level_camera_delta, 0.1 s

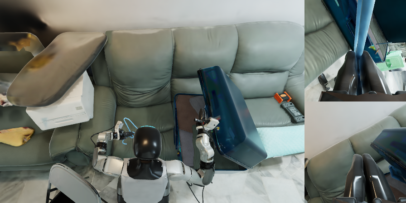R 258 805 461, 13 -11 99, 89 46 -6, 0. L -150 1078 447, 85 44 29, 53 -72 -45, 6. Camera 1846, -1 84 54, 100 1 0

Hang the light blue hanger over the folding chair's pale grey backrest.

R566479471481513491500 L451520465497507527494
